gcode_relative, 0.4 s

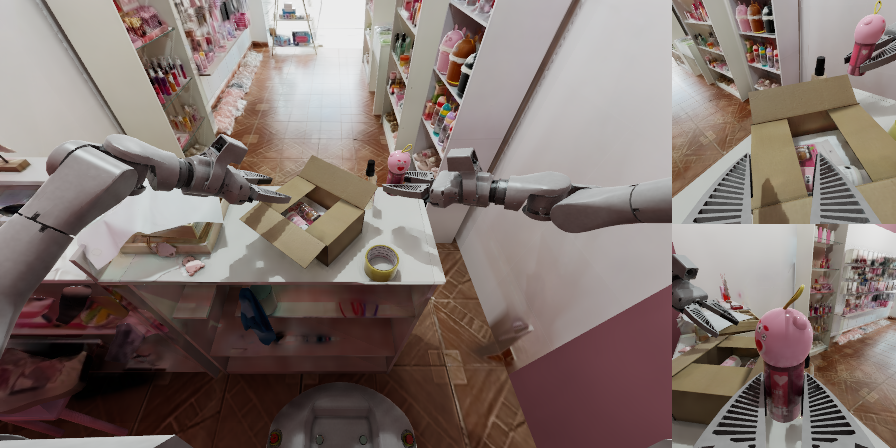R 642 -126 158, 49 81 -30, 85 -52 0, 48. L 619 186 149, 55 -56 -62, -75 -65 -7, 81. Base. Head 0 48. Camera 61 27 624, 67 0 -74, 1 -100 0

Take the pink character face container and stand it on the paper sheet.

T1 G91 G1 X-0.1 Y0.7 Z24.3 A0.0 B0.0 C0.0 S38.4
T2 G91 G1 X0.0 Y0.0 Z0.0 A0.0 B0.0 C0.0 S82.2
